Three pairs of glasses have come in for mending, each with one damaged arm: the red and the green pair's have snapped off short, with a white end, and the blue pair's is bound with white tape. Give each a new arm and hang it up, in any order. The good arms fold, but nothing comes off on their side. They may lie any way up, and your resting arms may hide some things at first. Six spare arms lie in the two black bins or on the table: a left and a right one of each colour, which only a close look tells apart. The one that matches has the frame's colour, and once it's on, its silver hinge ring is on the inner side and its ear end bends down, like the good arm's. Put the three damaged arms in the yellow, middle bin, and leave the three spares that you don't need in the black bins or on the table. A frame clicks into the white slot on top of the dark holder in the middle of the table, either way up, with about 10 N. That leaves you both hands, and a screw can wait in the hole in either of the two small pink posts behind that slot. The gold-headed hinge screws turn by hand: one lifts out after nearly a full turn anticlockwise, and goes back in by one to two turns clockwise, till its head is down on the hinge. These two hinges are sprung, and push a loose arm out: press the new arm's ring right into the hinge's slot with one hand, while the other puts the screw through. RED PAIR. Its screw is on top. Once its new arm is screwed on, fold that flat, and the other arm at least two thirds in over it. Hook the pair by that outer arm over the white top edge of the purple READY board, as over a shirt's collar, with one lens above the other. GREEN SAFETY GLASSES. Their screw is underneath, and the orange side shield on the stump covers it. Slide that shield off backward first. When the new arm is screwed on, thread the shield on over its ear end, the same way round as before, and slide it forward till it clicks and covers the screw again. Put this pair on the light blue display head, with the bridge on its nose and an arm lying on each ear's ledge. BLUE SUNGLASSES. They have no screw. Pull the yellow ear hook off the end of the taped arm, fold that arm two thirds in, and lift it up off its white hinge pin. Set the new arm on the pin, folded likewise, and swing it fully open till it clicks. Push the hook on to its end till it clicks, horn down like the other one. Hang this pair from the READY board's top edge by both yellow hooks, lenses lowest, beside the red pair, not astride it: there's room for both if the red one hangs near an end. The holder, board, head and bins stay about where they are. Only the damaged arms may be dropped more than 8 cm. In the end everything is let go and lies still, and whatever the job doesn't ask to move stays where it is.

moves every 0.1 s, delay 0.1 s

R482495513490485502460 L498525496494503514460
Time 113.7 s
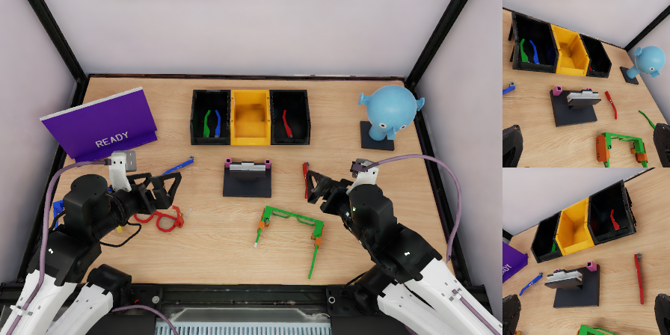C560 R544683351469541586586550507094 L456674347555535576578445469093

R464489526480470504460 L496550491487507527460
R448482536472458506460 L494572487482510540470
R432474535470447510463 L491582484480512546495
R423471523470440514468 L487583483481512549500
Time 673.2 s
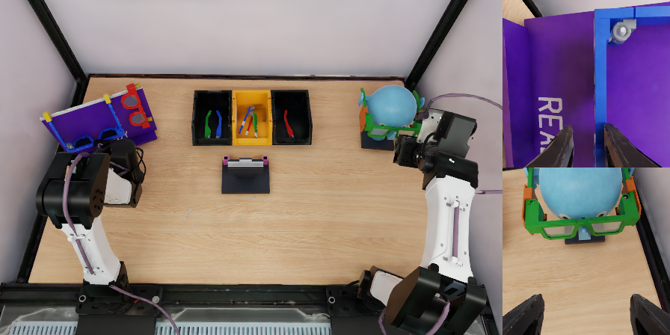C560 R598686373510572569599501485060 L393719396432524569490403523021

L517491484
L523488474
L527488470
L524487467502497499538
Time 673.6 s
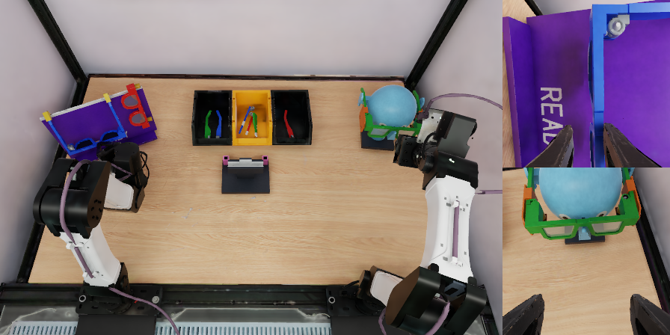C560 R598686373510572569599501485060 L399717392434524571492403524021

L517484468503495499538
L512484471504494498525
L508486475503494499500
L505491478502494499500
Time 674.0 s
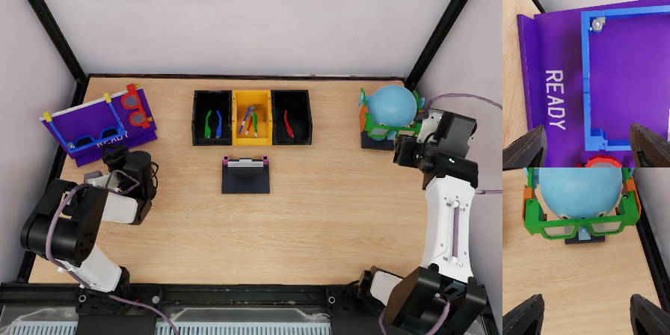C560 R598686373510572569599501485060 L406712384435523572492403524059

L503494480501494499500
L502495483502495499500
L501496486502495500500
L501496487502495500500
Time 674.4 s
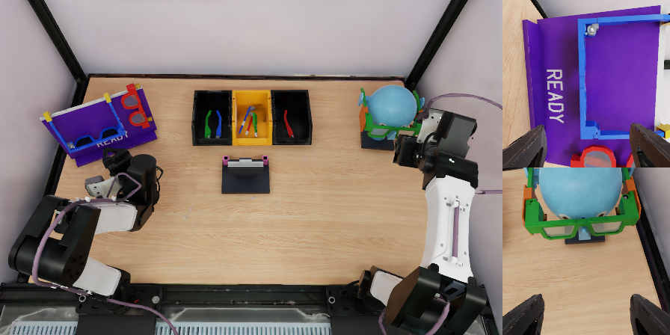C560 R598686373510572569599501485060 L408709379434523571491403524059

L501496489502495500500
L501494489503496499500
L501494489503496499500
L499496491503496499500
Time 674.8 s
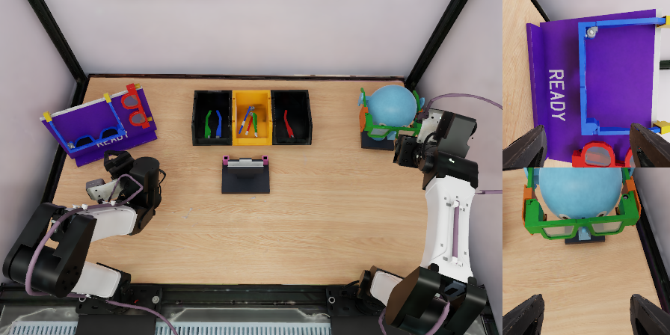C560 R598686373510572569599501485060 L410708377434524571491403524059

L498498494502496500500
L497499496502496500500
L497499497502496500500
L498498497503496500500
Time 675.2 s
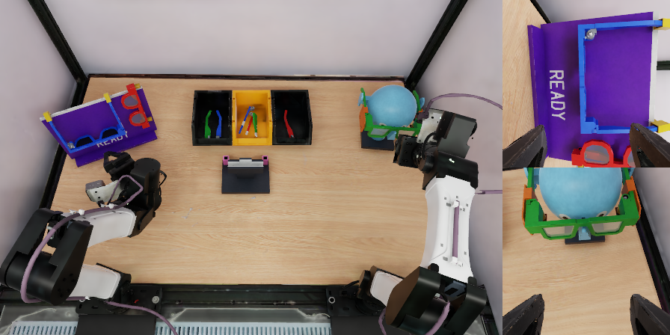C560 R598686373510572569599501485060 L410708375434524571491403524059

L498498497503496500500
L498498498503497500500
L499499499502498499500
hold
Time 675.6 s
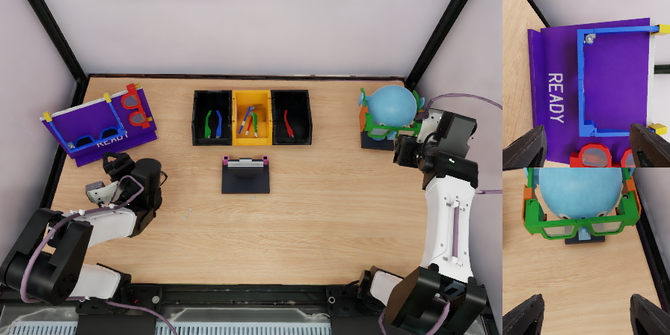C560 R598686373510572569599501485060 L410707375432523569491403523059

hold
hold
hold
hold
